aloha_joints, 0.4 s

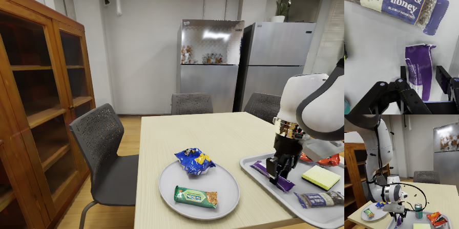R joints -28 35 9 -135 -29 168 2, 468 -114 27, 0 0 -100, -8 100 0, 47. Camera 196 364 394, 90 -31 -32, -33 -95 0
[-0.487, 0.608, 0.160, -2.351, -0.509, 2.928, 0.032, 0.53]

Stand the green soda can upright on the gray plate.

[-0.496, 0.593, 0.167, -2.365, -0.504, 2.922, 0.026, 0.53]
